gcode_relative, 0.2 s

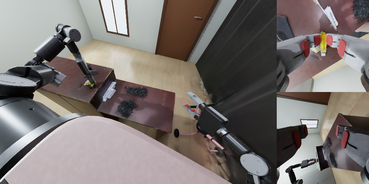R 554 -137 229, 68 65 -34, -26 -23 -94, 106. L 364 660 206, -1 0 -100, -55 -83 1, 17. Base. Head 28 55. Camera 70 39 834, 51 26 -82, 47 -89 0

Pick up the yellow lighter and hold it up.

T2 G91 G1 X1.0 Y-0.8 Z19.2 A0.0 B-0.1 C-0.2 S16.2
